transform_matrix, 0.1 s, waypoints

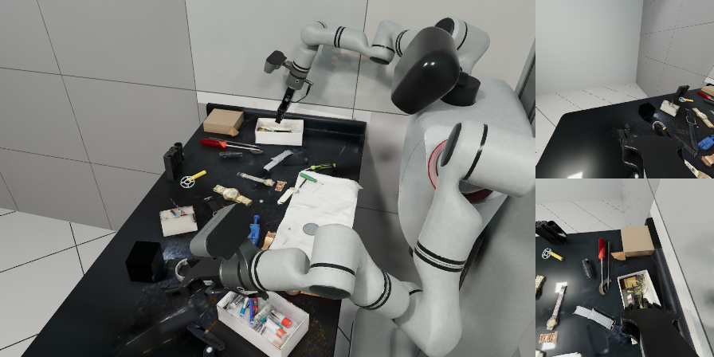R 454 -485 83, 33 -2 -94, -9 -100 -1, 17. L 432 332 216, 80 -21 -56, -26 -97 0, 63. Camera 154 758 804, 21 -76 -61, -97 -26 -1
right matrix: 0.939 -0.088 0.334 0.454 -0.086 -0.996 -0.022 -0.485 0.334 -0.008 -0.942 0.083; gripper: 0.017
left matrix: 0.538 -0.256 0.803 0.432 -0.146 -0.967 -0.210 0.332 0.830 -0.005 -0.557 0.216; gripper: 0.063

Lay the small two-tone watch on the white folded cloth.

right matrix: 0.933 -0.066 0.353 0.452 -0.061 -0.998 -0.024 -0.464 0.354 0.001 -0.935 0.088; gripper: 0.018
